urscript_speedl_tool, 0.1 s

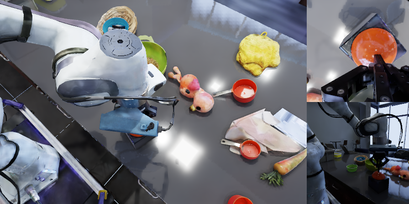R -56 593 239, 1 100 0, -99 1 16, 0. Camera 723, -1 89 45, 100 1 0

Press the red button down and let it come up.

speedl(in_tool([0.002, 0.004, -0.159, 0.00, 0.00, 0.00]), a=5)
rq_move(139)
